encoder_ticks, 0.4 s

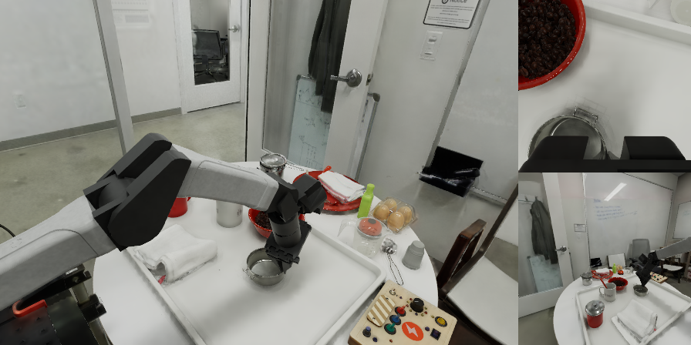R joints -9 164 135 -38 -10 -22, 569 -80 50, 41 10 -91, 25 -97 0, 5. Camera 158 -375 590, 63 60 -49, 70 -71 4
1943,3909,3581,1616,1939,1801,5

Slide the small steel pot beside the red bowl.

1939,3911,3581,1606,1932,1799,0
